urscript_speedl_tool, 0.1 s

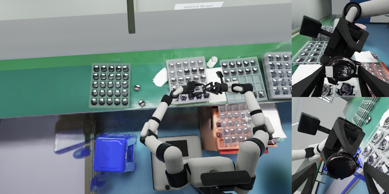R 386 1220 348, -100 -1 -7, -4 89 45, 70. L 365 1221 348, 100 0 7, 7 -1 -100, 50. Camera 1391, 0 97 23, 100 0 0

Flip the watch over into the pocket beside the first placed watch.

speedl(in_tool([0.006, 0.000, -0.002, 0.00, 0.00, 0.00]), a=5) # right
rq_move(58) # right
speedl(in_tool([0.000, 0.000, 0.000, 0.00, 0.00, 0.00]), a=5) # left
rq_move(149) # left
